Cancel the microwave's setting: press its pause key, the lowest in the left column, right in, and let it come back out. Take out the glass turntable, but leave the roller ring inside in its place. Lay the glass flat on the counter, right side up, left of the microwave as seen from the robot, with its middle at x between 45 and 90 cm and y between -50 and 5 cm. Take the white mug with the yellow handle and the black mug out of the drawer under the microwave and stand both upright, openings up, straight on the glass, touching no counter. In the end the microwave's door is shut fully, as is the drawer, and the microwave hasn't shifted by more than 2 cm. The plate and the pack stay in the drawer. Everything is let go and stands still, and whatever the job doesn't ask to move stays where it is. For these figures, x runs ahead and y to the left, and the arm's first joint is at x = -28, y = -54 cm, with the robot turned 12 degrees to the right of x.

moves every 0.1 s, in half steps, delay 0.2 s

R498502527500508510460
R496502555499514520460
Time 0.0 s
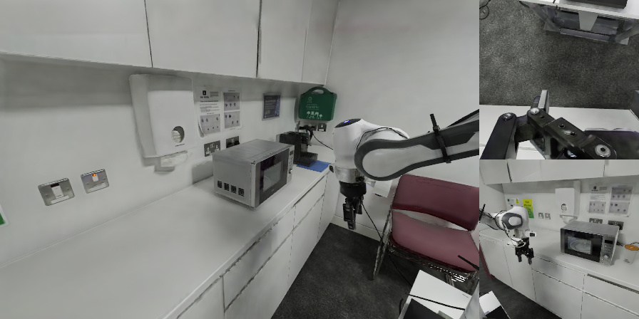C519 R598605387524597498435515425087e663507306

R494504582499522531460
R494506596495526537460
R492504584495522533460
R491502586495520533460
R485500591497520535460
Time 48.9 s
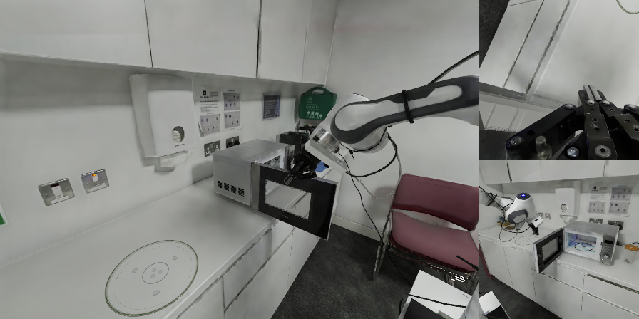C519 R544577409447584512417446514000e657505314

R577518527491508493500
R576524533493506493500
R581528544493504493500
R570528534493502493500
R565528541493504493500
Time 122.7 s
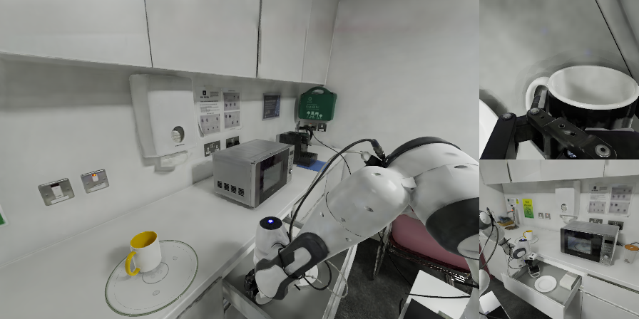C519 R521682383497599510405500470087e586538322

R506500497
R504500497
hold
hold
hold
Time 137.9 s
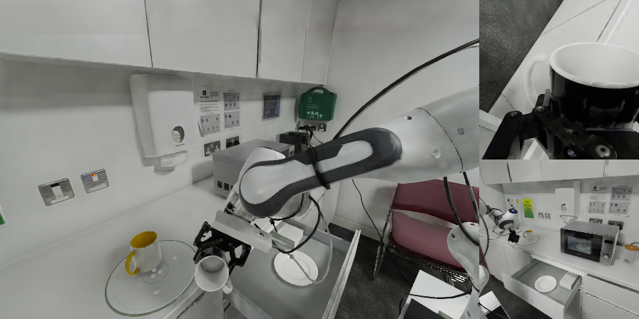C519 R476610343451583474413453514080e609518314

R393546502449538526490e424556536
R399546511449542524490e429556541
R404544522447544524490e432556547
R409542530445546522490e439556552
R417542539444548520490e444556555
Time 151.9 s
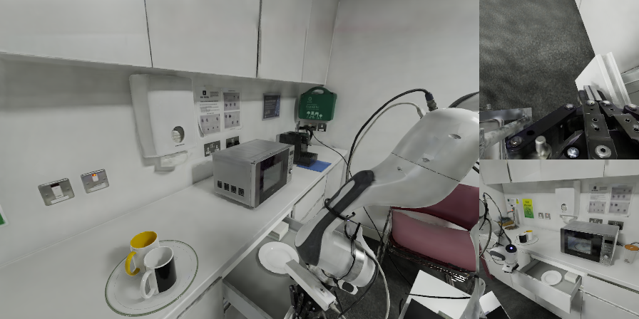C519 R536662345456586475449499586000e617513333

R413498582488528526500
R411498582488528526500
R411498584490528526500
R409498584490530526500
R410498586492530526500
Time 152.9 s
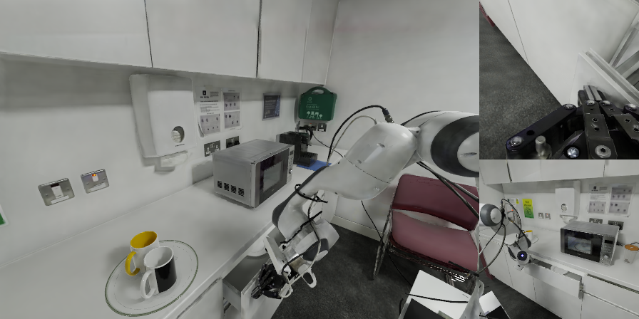C519 R508663369427567487482500598000e603524345

R433498563497522519500
R440496556498518514500
R449496550500512512500
R456494543499508508500
R461492538499506506500
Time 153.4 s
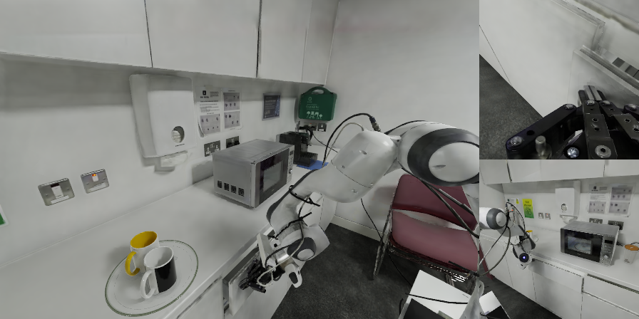C519 R498664378421561495494500600000e599529348

R465492534499504506500
R470492531
R474492528
R476492526
R477492524
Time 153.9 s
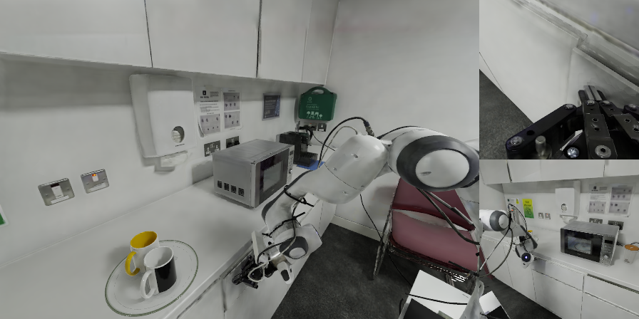C519 R493664382420559497495499600000e596532350

R477492524
R481492521
R483490519
R483488521
R483486521
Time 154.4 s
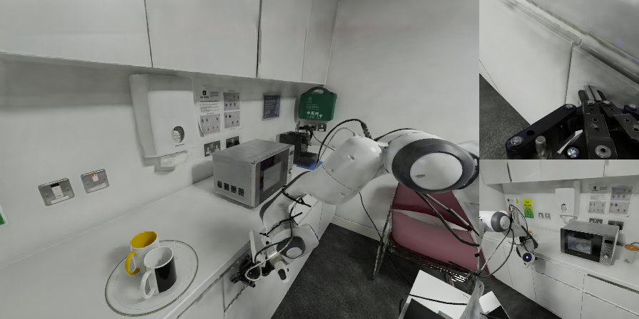C519 R492665383419559497495498600000e595533350

R483486521
R483486521
R483486521
R483486521
R483486521
R509484507
R537482492
R539482490
R563470476496502501540
R578456464496502503540
R587446457499500504540
R600420449499500504540
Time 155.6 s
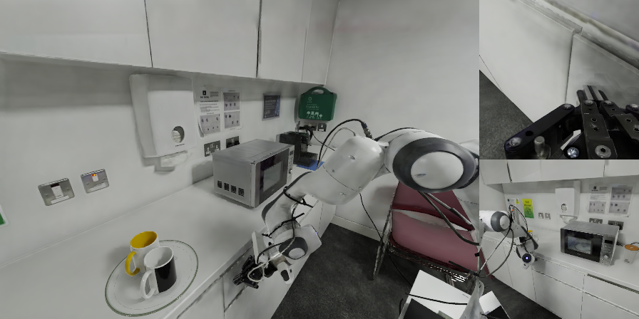C519 R496666382420561497496500600012e597531349

R607400446499500504540
R607388446499500506540
R605384446499500506540
R582410455497500507538
R559436465497500507529
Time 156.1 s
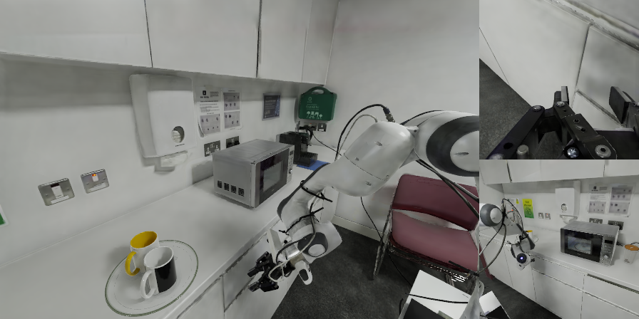C519 R510655375421561498496499600058e607521344

R539460474497500505520
R525476480494500503510
R518484485494500503500
R516484485494500503500
R514484488
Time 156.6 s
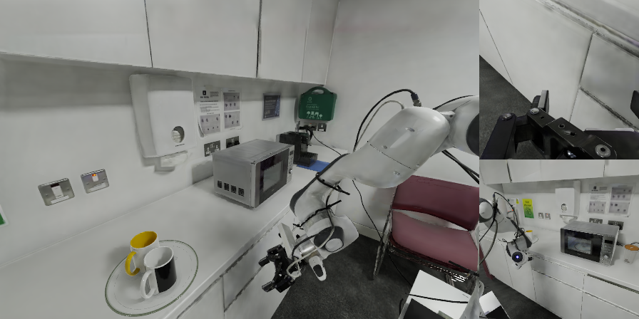C519 R516649373420560498496498600087e616515340

R511484492
R507488495
R502492498
hold
R498504498
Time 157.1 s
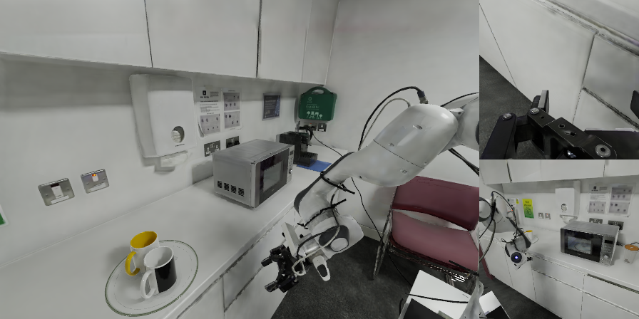C519 R518647371419559497497500600087e618513339

R498506500
R498506500
R498506502
R498506502
R498506502
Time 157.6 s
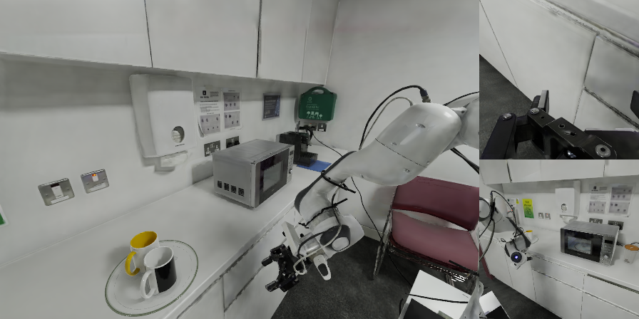C519 R518647371419559496496500600087e618513339

R498506502
R498506502
R498506502
R496504503
R496502503
R496500503
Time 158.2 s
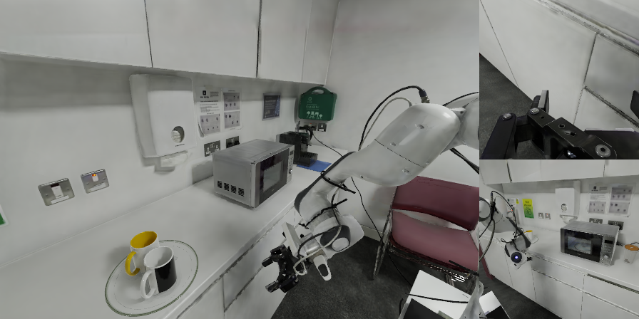C519 R518647371419559496496501600087e618513339

R494498503
R496498503
R496500503
hold
hold
hold
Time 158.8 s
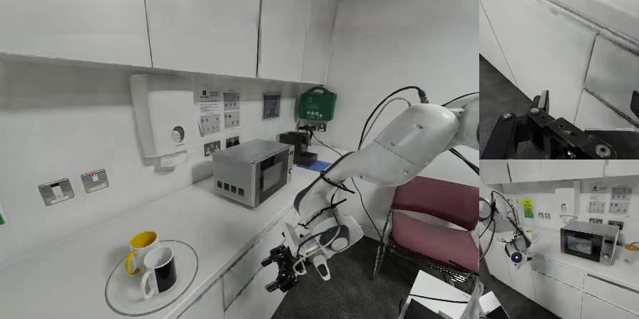C519 R517647371419559496496501600087e618513339

hold
hold
hold
hold
hold
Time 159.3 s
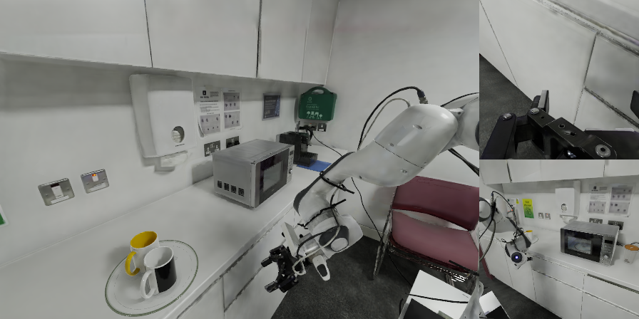C519 R517647371419559496496501600087e618513340

hold
hold
hold
hold
hold
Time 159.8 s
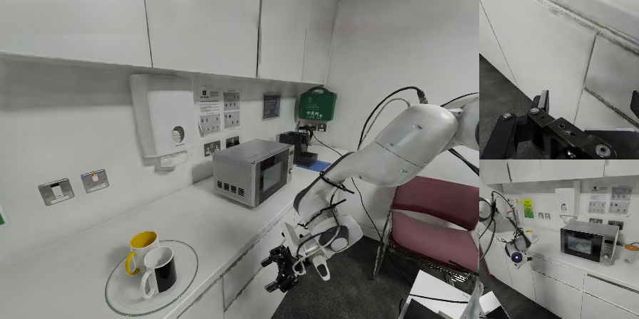C519 R517647371419559496496501600087e618513340

done
